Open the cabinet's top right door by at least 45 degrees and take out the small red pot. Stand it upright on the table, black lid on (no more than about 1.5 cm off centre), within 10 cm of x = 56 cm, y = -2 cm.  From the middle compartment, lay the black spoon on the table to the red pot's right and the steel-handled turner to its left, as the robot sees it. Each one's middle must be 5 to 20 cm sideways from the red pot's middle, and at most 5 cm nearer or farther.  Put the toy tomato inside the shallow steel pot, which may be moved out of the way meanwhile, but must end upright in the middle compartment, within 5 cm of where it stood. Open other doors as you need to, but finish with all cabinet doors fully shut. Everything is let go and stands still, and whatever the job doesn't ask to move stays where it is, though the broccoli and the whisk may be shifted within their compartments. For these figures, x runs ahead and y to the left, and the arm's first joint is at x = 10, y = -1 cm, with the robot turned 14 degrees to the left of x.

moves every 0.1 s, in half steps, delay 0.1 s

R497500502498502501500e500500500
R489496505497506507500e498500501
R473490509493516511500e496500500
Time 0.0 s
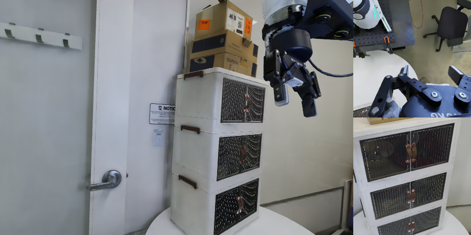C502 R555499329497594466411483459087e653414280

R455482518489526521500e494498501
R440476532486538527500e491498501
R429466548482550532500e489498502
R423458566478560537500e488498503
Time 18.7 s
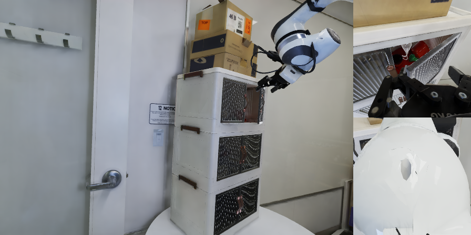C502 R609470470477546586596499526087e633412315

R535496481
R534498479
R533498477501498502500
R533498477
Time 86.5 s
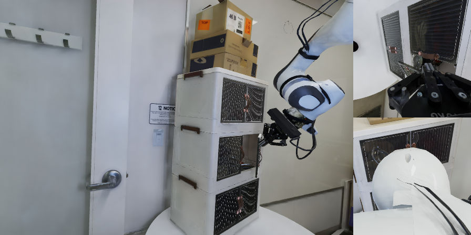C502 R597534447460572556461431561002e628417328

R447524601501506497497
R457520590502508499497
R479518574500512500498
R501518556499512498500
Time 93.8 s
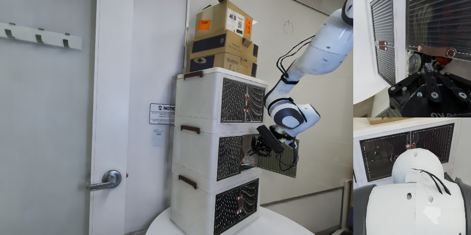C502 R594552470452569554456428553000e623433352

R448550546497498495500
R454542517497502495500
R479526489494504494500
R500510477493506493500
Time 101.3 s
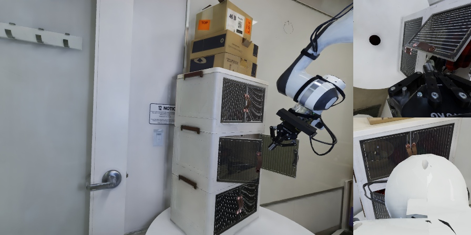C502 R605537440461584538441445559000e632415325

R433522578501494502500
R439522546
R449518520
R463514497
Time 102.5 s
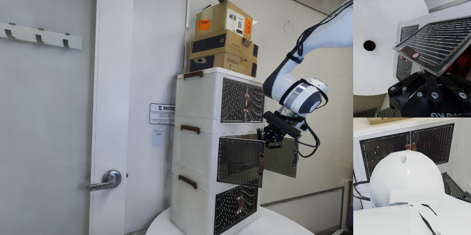C502 R592540439460585536438447558000e628417328

R478496441498508497500
R476498437498510497500
R473498437498510497500
R470498436498510497500
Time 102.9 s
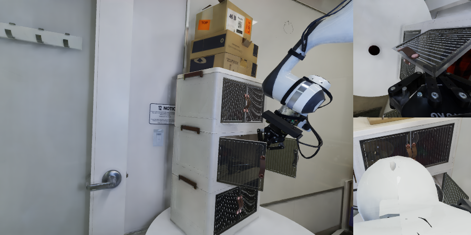C502 R589540431463586536440449561000e628415323

R469496437498512497500
R465496439498512497500
R462496441498512497500
R459498445496512498500
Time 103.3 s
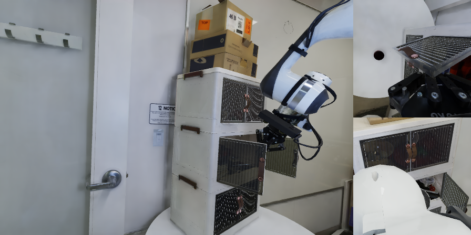C502 R584540423467587537443451565000e628414318

R458498446496512498500
R472498461497508499500
R477498470499506498500
R481498476499506498500
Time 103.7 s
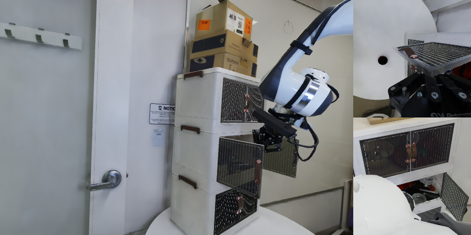C502 R578540416470588537446452569000e628413315

R479500478499506498500
R475500475497506499500
R476500477497506499500
R479500480499506498500
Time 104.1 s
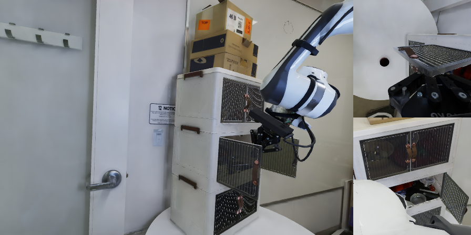C502 R575540414472589537447454571000e628413314

R485500483499506498500
R486500485500506500500
R487500487498506501500
R487500487
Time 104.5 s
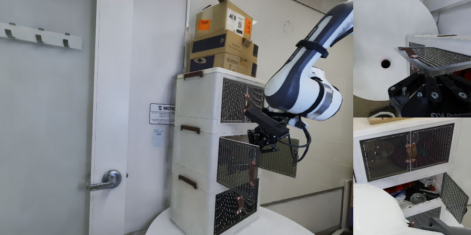C502 R572540411473589537449454573000e628413313

R492500491
R497500495
hold
hold
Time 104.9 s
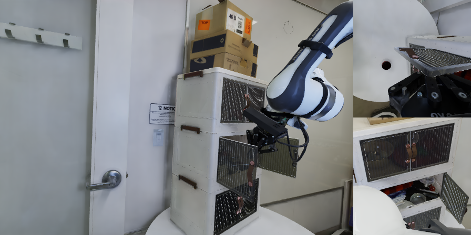C502 R571540410474589537450454574000e628412313

hold
hold
hold
R517504516499506498514
R531508532500512500511
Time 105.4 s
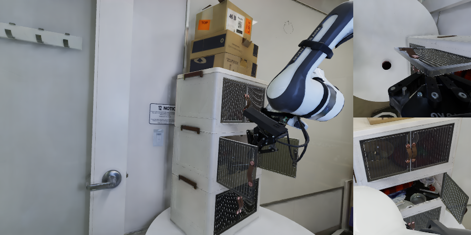C502 R571540410474589537450454574001e628412313

R547514546500516500517
R552518555502518499507
R556524564502520499522
R558530572500522500516
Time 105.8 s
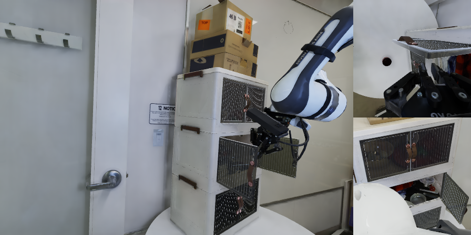C502 R578540415477589540456454577020e628413314

R561534580500522500514
R542528568500516500500
R537530576502514499511
R537532583504512500511
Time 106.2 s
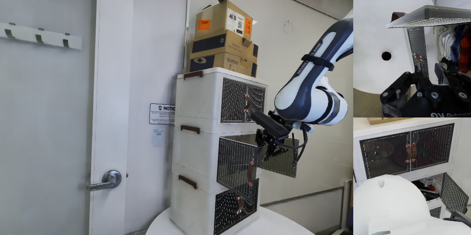C502 R587542423481588543464453581035e629414319

R541536594504514500511
R531534577504510500500
R527538582504506500500
R524540589508502498500
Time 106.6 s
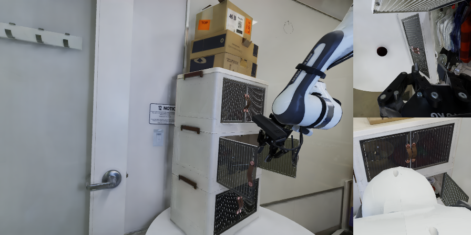C502 R594544432484587546470451582046e628416327

R528544600511502498500
R522540582508500498500
R523544587508498498500
R521546592511496498500
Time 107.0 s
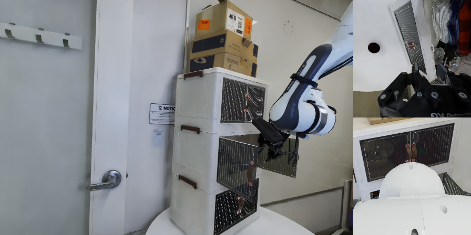C502 R598547442485585550473448581046e629420335

R526548604512496497500
R520544586510496496500
R519548592510496496500
R515548597512494497500
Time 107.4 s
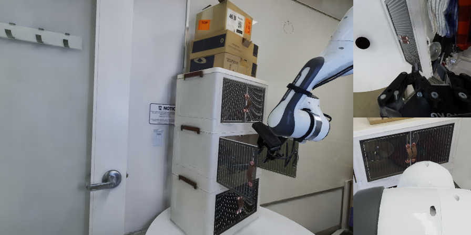C502 R602551452486582555473444578046e631425345

R517550604512494497500
R515554613512494497500
R513558617511492495500
R504556615511492495500
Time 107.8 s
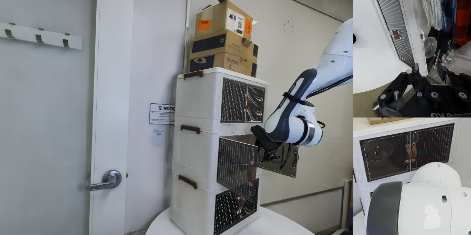C502 R605554464485579559472439574046e633432353

R498556616512490497500
R497556617512490497500
R497556610511490495500
R500556603511492495500
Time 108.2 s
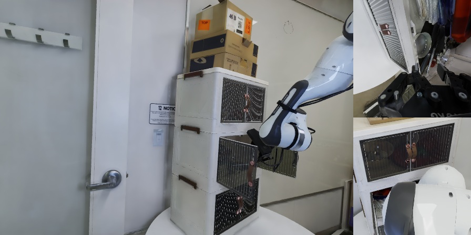C502 R604558477483576563470436570046e635441362

R500554592511492495500
R501550582510492496500
R502544564508492498500
R506542555507494496500
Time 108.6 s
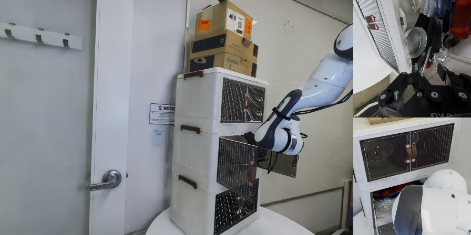C502 R604561488482573566468433567046e636449368

R506540548505494497500
R503538543505494497500
R501536539505494497500
R503538536504494495500
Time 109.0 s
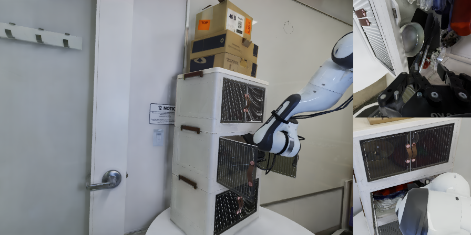C502 R604563493481571567468431564046e638454371

R504538533504496495500
R503538531504496495500
R503536528502494496500
R502534522502494496500
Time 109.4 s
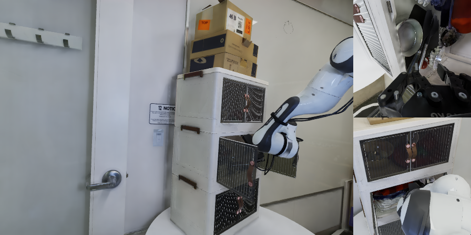C502 R604564496480570568467430563046e638457372

R504534518501496495500
R506534513501496495500
R502532511500496496500
R504532510500496496500
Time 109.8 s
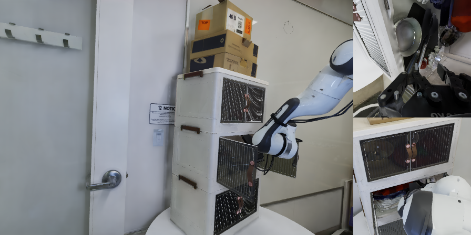C502 R604564498480570569467429562046e639458373

R504532510500496496500
R502528508
R501522506
R500510504
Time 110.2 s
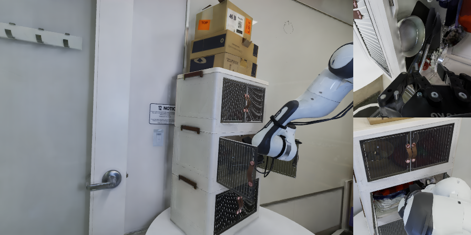C502 R605567498480570568465429562046e639461374

hold
R500496500
R499496498
R500498496
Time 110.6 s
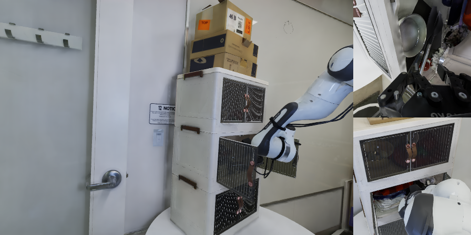C502 R605568499480570569465429561046e639462375

R501498495
R501498495
R501498495
R501498495
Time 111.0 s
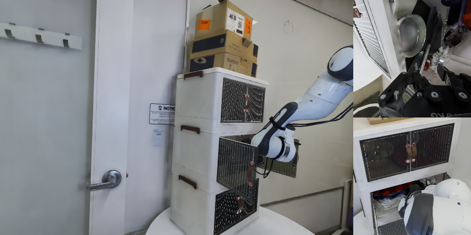C502 R605568500480570569465429561046e639462375

R501498495
R500498496
R500498496e486494497
R500498496
R502498496
